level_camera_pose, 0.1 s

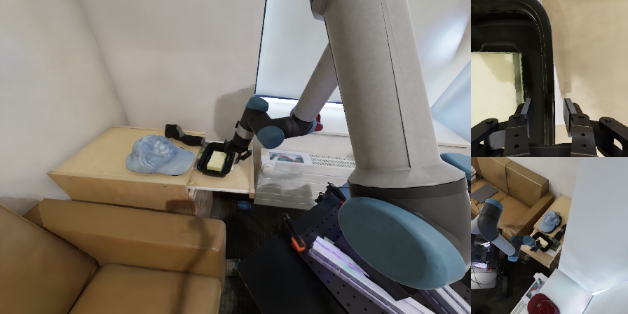R 13 495 580, -28 96 6, 94 28 -18, 31. Camera 500, 3 64 77, 100 -5 0
R503624395472596506594528482031

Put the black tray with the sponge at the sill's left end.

R503625395473596506594528482028
